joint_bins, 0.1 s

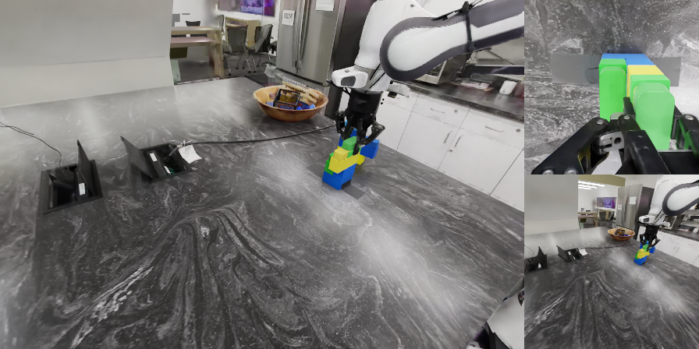R joints 3 -7 -12 -124 -1 117 -83, 506 -86 129, 1 -1 -100, -96 29 -1, 31. Camera 382 576 464, 43 -69 -57, -83 -55 4

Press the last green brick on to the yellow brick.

128 128 128 128 128 128 128 182
